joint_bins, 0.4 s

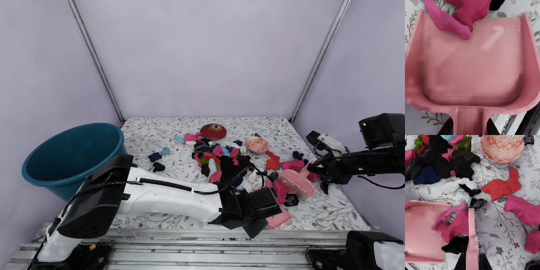R joints -3 50 47 -57 -23 -33, 214 -339 185, 48 37 -79, 61 -79 0, 8. L joints -81 134 102 -28 -13 -21, 121 -153 43, 30 -46 -83, -84 -54 0, 26. Camera -92 8 579, 77 2 -64, 2 -100 -1

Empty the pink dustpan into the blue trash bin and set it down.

189 114 122 135 162 183 0 128 128 128 128 128 128 0
